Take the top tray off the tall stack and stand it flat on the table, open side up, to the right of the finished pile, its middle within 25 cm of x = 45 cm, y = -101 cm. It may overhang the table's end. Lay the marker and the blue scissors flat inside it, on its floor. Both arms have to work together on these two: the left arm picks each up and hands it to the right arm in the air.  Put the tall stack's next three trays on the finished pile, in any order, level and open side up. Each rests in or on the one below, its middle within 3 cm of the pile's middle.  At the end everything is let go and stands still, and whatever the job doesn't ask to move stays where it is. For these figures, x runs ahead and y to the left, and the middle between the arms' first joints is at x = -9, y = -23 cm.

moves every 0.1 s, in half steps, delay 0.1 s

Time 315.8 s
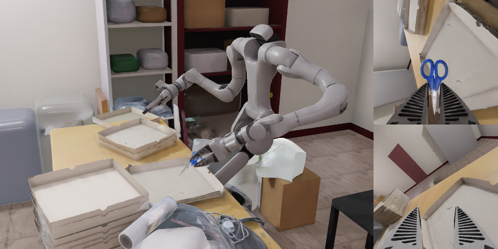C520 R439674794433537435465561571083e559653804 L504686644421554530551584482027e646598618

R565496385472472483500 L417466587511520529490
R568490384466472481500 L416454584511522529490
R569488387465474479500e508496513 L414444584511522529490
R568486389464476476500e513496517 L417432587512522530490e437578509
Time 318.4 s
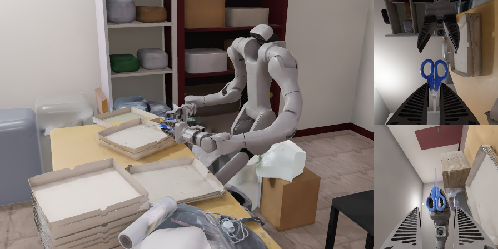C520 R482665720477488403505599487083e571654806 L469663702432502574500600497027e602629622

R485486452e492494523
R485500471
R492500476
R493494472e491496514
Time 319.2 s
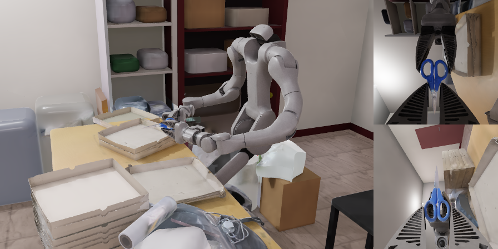C520 R479663708477488403504599487059e569653808 L469663702432502574500600497027e602629622

R497500501500500500460
R499500502502500501460
hold
hold
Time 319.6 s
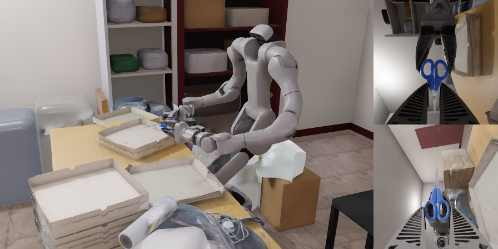C520 R479663708477488403503599487059e569653808 L469663702432502574500600497027e602629622

hold
hold
L500500500500500500527
L500500500500500500527
L500500500500500500525
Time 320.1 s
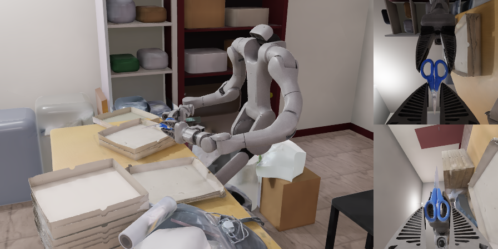C520 R478663708477489403503599488059e569653808 L469663702432502574500600497038e602629622

L500500500500500500505
hold
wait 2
L514500484
L528498470
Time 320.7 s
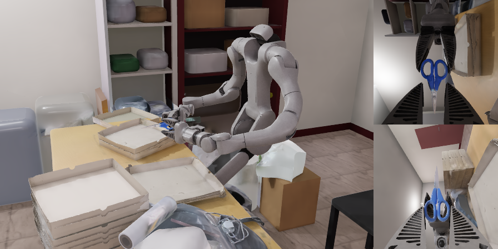C520 R478663708477489403503599488059e569653809 L469663701432502574500600497052e603628621

R494508517504500501490 L548504443499498497500
R488516538510502502490e494482547 L563508427498496495500
R478532573521504501490e493470572 L558532404488488487500
R473546592532504501490 L550550391480482480500
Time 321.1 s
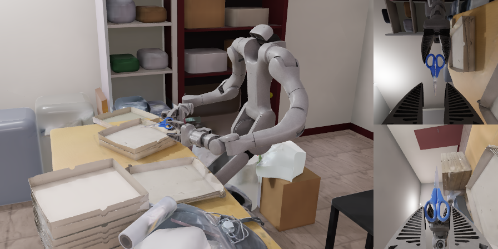C520 R476664713476493403502600492059e568651813 L477663689430505571501600495052e611622617

R465550613537506503490 L545562382475478474500
R467550620537506503490 L545566382474476471500
R468550623538506501490 L547564381474476471500
R465550626540506500490e487438576 L551564382475476470500
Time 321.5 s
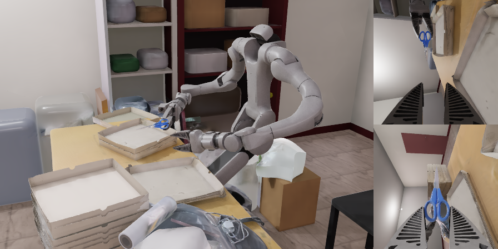C520 R468673736471516406501599517059e567643827 L484671664422527557519596480052e623606612

R462544627540506500490e485432576 L555564384477476468500e549440501
R456542633542508502490 L561564386477476468500e557470512
R452534632542510502490 L567560390482476468500
R451530629542510500490 L569556391484476469500
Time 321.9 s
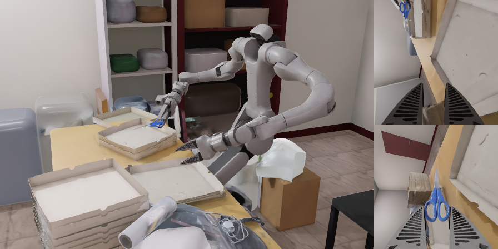C520 R460681761466541415501590543059e564632840 L492679638421550536540586469052e633594612

R449522628542512502490 L570546389483474470500e553502519
R448516630542512502490e487446536 L570534389485474471500e549506518
R448512630540514502490e487448531 L568522389486474474500
R448512632540514502490 L567520386486474474500
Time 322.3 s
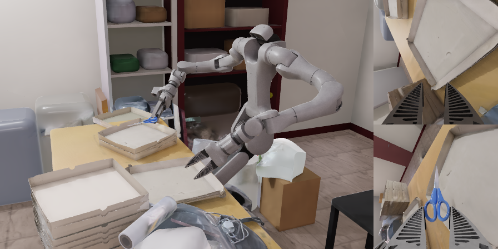C520 R449684787458562434505574567059e561623846 L505685614429568515562572468052e642592615

R450508631538514501490 L571518387487474472500
R449506635537516503490 L571514385487474472500
R450504637537516503490 L576510385486472474500
R453504636537516503490 L577508388488472474500
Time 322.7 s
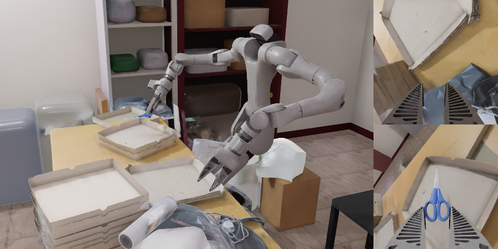C520 R439685813451576457512554583059e557616849 L519688590442581495579555474052e645590616

R450504637537518505490 L578506390490472475500
R450506637537518505490 L581506389491472473500
R454508639535518504490 L582506391491472473482
R455510637535520504490 L582506391491472473482
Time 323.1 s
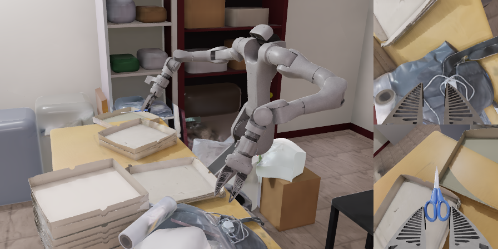C520 R430687840446583484521532592059e554612850 L535689568461590479592537487047e644586615

R454510639535520504490e472508488 L585510395491472473491
R454508639535520504490e468514484 L586512397492470474500
R448516626530520506490 L586514399494468475500
R445528623529518508490 L586514397494468475500
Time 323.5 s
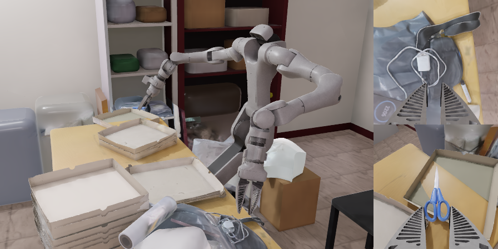C520 R423693867445583511534510594059e548613848 L553693548484594468598518505032e636582612

R446550589521512508490 L585522401496468477500
R445562552510508508490e444552448 L584530403495466479500e421506482
R449548522501504509490e451552446 L553534417499466491500
R463544497495502507490 L530546430504462501500e453580483
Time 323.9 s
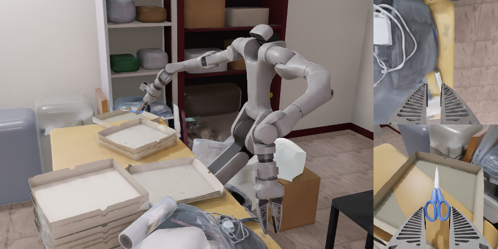C520 R417706884445579526540498591059e540619842 L574703533509594467597500524032e623581609

R482524498 L513550445506464506500e458586487
R488502498 L500558466508470507500e452582491
R495496502 L475534487505482508500e463548495
L465504496503494510500
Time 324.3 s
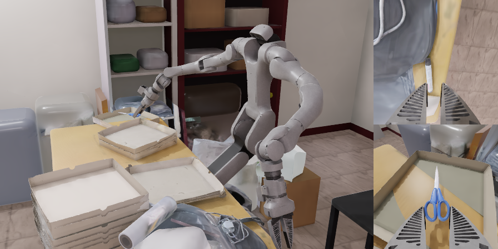C520 R413710883443579525541500591059e537623837 L582712525515595472591498542032e617592608

L488496498
hold
hold
hold
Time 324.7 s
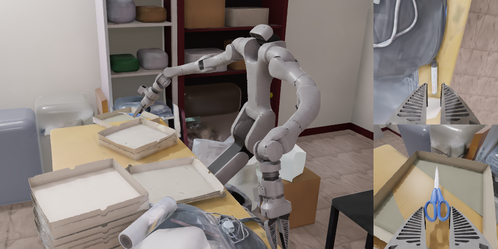C520 R413710884443578525541500591059e536623837 L579712524513595472590500544032e616594607

hold
R500520500 L497516501
R500540500 L497534503
R499546497 L499542502
R495542496 L497544501
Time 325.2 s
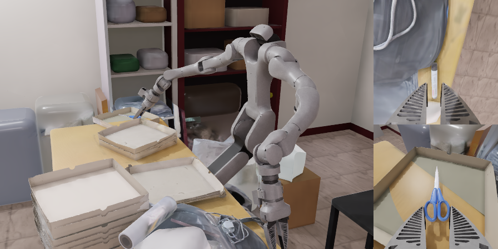C520 R414716884444579526541499591059e535625835 L579716525513595473590500544032e614596607

R495532496 L496534501
R495524496 L496522501
R496512499 L499516497
R498502499 L503518497
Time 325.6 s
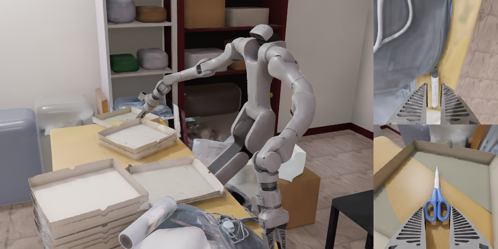C520 R413722884444578526541500591059e533627831 L578723525513595473590500544032e612600608

R497498501500500500518 L501510498498498499468
R500500500500500500518 L501502498498498499468
R500500500500500500517 L503500497498500499486
L507500498501500498487
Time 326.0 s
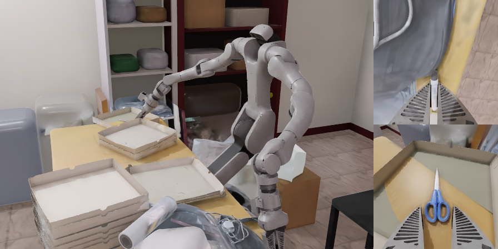C520 R413722884443578526541500591073e532627831 L578724525513595473590501544014e611601608

L505500498501500498487
hold
hold
hold
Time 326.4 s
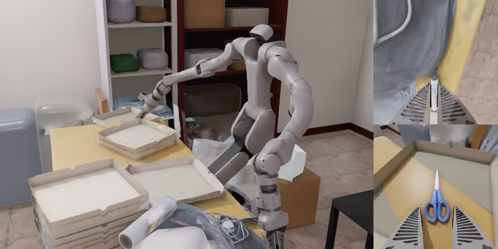C520 R413722884443578526541500591075e533627831 L578724524513595473590500544014e611600608

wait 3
R505482498 L500478500
R508464496 L500456500
R519442494 L496424505499502502490
R528428493 L495406509
R537416479499496496500 L477410534498512506490
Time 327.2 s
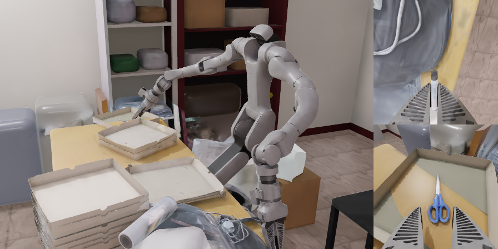C520 R413712883442578525542502591075e538624837 L576713526511596473590502544014e616595608

R545412465496494494500 L451422559500520513490
R548430437490488492469 L439442591500530513490
R553454413484484492469e537496516 L425458619503536514490e590502522
R549476394477484492486e527516501 L422470640505540517490e594530523
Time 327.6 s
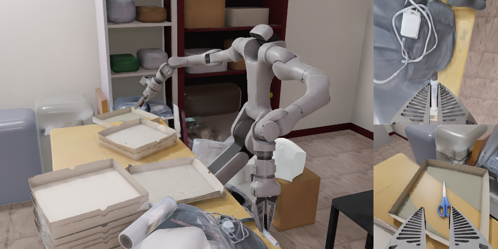C520 R418692873441579518538508592049e547616846 L563696533497596471594513533014e626584609

R543492382472484494500 L429480636507536517490e579530522
R532492376470484495500 L432490624508532518490
R532490377470484495500 L420482614507530522490
R529488379469484497500 L413480611506530524490
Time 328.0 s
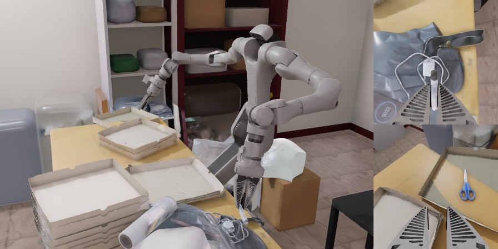C520 R425688850443582496528524593043e551618846 L546690558477595477596525510014e639588613

R529490379469484497500 L412484613506528524490e519500507
R530494377469484497500 L413488615508528526490e513496505
R529492379468484499500 L418498619508528524490
R530494377468484499500 L420500622510528525490
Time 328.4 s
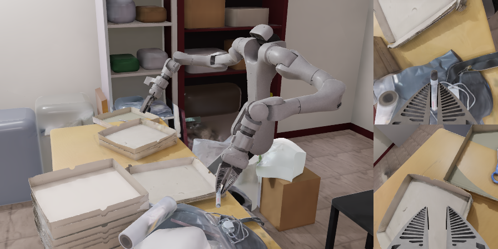C520 R430686826446579472519544588043e553621846 L528686579457590487590542493014e643590615

R533500374468484499500 L419500624510528525490
R533498374467486498500 L420494620509526527490
R532496376467486498500 L420490620511526528490
R532492377467486498500e509516493 L422490621513526528490
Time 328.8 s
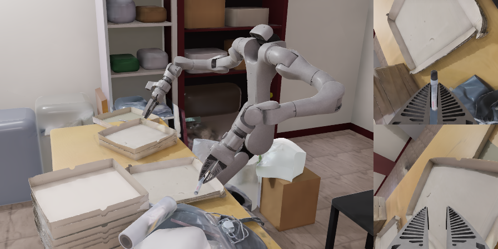C520 R436685802450571450511562577043e555625843 L512687604441581503579558481014e642592615

R532488376464486500500e508516490 L422488621511526528490
R532488382466488500500 L426486622511526528490
R532488382467488498500 L426482622513526528490e462532493
R532482382464488500500 L428476621515526529490e462544495
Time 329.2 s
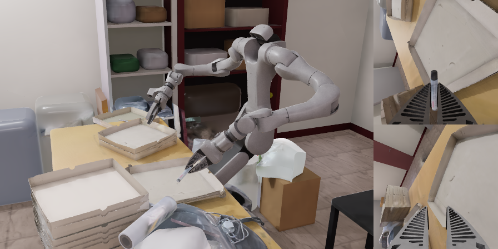C520 R444684777457557430505579561043e557630840 L499688630430568522563573474014e637596613

R532476382464488500500 L422460616516524533490
R536476383464488500500 L426452616516524533490
R533470384464488500500 L430448617516524531490
R535466387463488497500e495528468 L432440616518522532490
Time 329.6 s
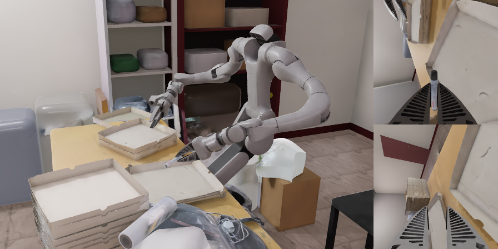C520 R451680753463537414501592539043e557637834 L487685656425550542543586474014e628606613

R534460389463488497500e493526466 L436432617521522531490
R529452396462490499500 L442430619521524531490
R530448394462492499500 L444426618521524531490
R531454403465492498500 L450428609520522526490
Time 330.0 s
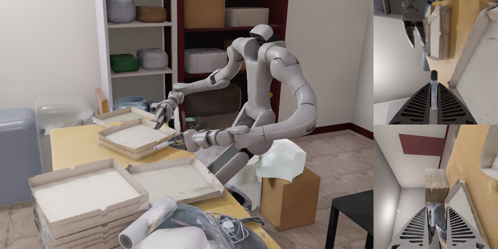C520 R458672731471513405501599513043e556643826 L477675681426529561521596480014e618619616

R529458415468492499500 L454432603518520526490
R521466435477492500500 L466446577516514521490
R516474450484494498500e490508480 L473458556514510516490
R507486475492498499500e494502494 L485476529505506508490
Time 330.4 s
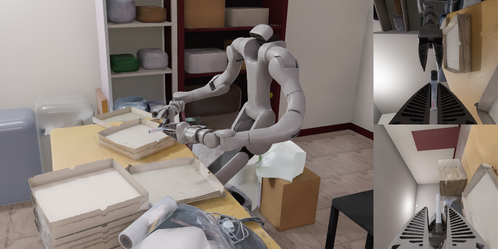C520 R464665716476495403502600494043e555648817 L470665699431511572505599490014e606628621

R498494495 L493486508
R497496501 L496494499
hold
hold
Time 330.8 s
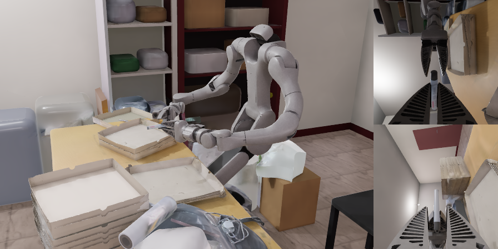C520 R464665714477493403502600492043e555648816 L469663702432508573502600491014e604629622

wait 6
R496498482
R491496465
R489492447
R486490440497500501500
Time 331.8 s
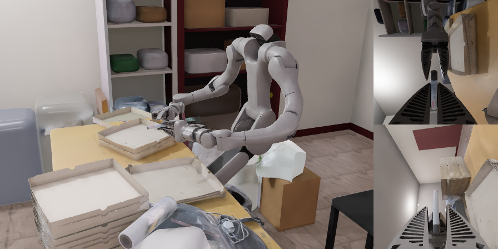C520 R463665710476493403502600493043e554649814 L469663702432508573502600491014e603629622

R487490448
R489494460
R493500468
R495500468
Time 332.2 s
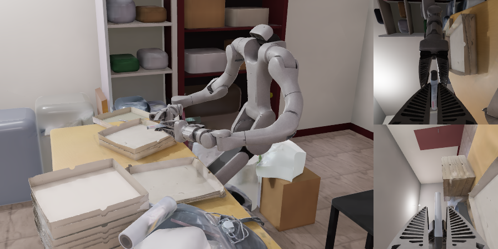C520 R461662701476491403501600491043e552650809 L469663702432508573502600491014e603629622

R497502480500500500460
R499504491500500500460
R501506496500500500476
R501502496500498500485
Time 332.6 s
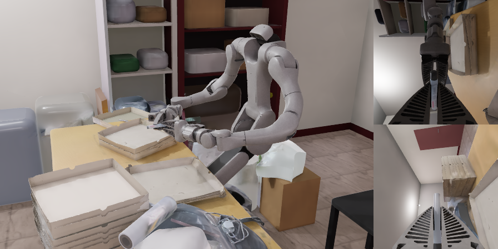C520 R460663698476492403501600491015e551651807 L469663702432507573502600491014e603629622

R501502496500498500485
R501500498500500500485
hold
hold
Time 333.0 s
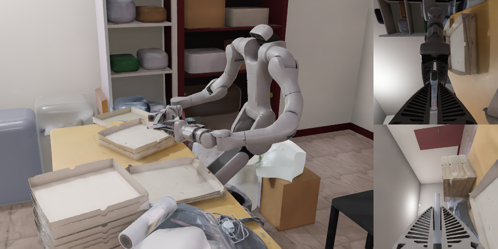C520 R460663698476491403501600491015e551651807 L469663702432508573502600491014e603629622

hold
hold
L502500501500500500530
L502500501500500500530
L502500501500500500525
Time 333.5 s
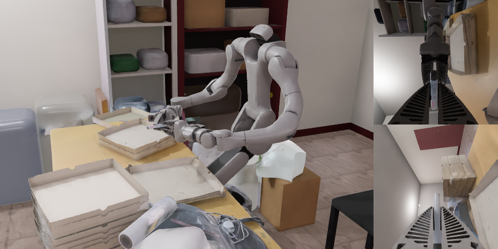C520 R460663698476491403501600491015e551651807 L469663702432508573502600491028e603629622

L500500500500500500505
hold
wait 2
L514498484
L531496469
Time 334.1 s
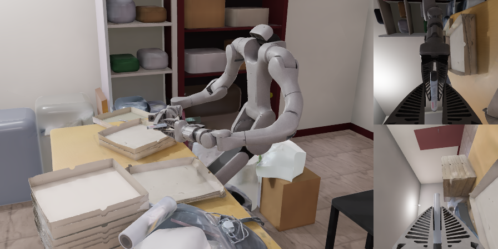C520 R460663698476491403501600491015e551651807 L469663701432508573502600491042e605629622

R495506519506500500490 L541482438508494503500
R490512539512502502490 L545470418511490504500
R480520572519506505490 L506454419522480510500
R477528592526508505490 L467436426532472516500
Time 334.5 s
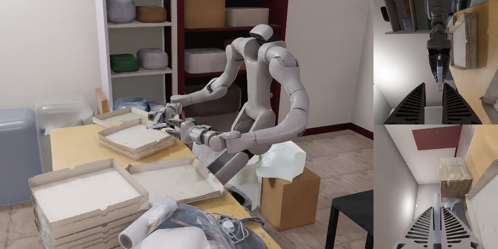C520 R459664703475497403500600497015e551649811 L475657688428501570498600497042e612626619

R472536611530510505490 L443426424537466520500
R471540621534510506490 L439420422537464520500
R469542627536512507490 L439422421537464520500
R467538626537512505490 L442424419537464520500
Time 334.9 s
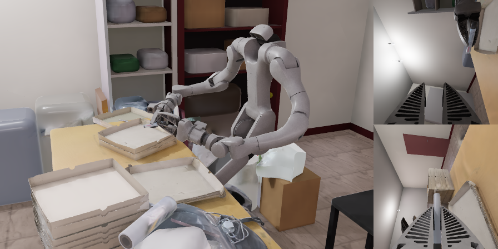C520 R453671726468516407496598518015e554644823 L465642674417476550483597518042e614632625

R467538626537514505490 L446432414540462519500
R464536627537514505490e515470542 L449436411541464517500
R466536628535514502490e513474535 L454446409541464515500
R467534626535514502490 L458448406542464513500
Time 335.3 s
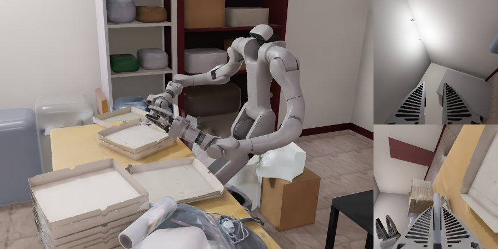C520 R445677751458537417496590543015e557637834 L455629658412456519465586537042e611642636

R467530626535516502490 L463458403545466512500
R464528627535518502490 L467466403545466512500
R464524629536520500490 L472478402544466507500
R463520631534522500490 L476486402547468506500
